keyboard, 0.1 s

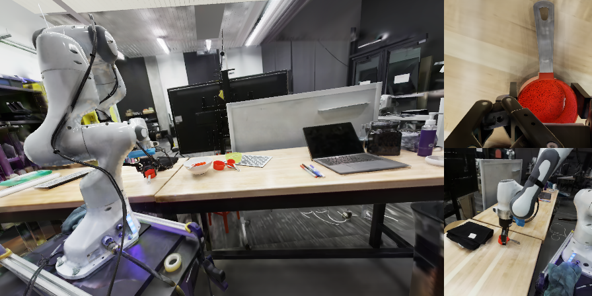R -488 321 877, 0 100 0, -97 0 -23, 62. Camera 342, -3 23 97, 99 13 0

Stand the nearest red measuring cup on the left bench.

> d1 x40
